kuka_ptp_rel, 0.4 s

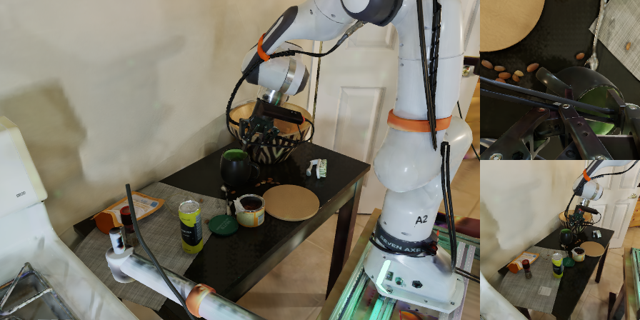R joints -17 10 -6 -133 38 143 -14, 514 -154 147, 22 30 -93, 60 71 37, 39. Camera -83 789 778, 48 -71 -52, -83 -56 -1

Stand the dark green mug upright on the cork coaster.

PTP_REL {A1 3.59, A2 2.43, A3 -0.47, A4 5.24, A5 -8.14, A6 -0.94, A7 11.92}
GRIP(33.8)
